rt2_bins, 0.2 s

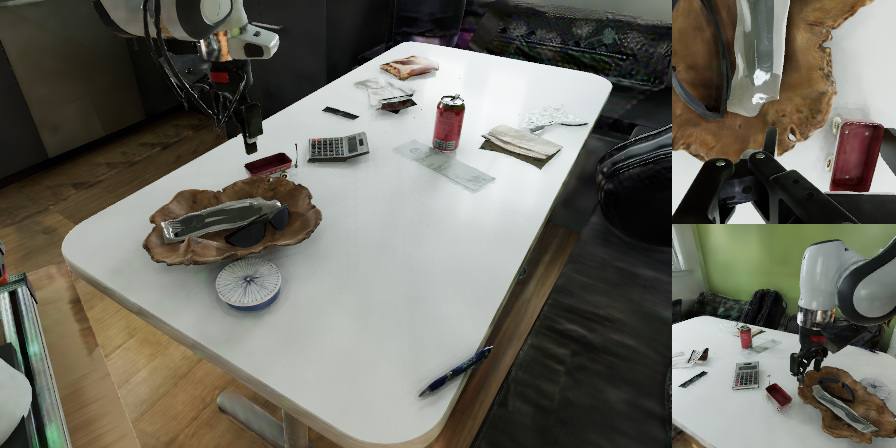R 480 291 139, 4 0 -100, -5 100 0, 75. Camera 176 -471 563, 45 65 -61, 83 -56 0

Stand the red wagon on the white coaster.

0 153 147 128 128 128 123 37
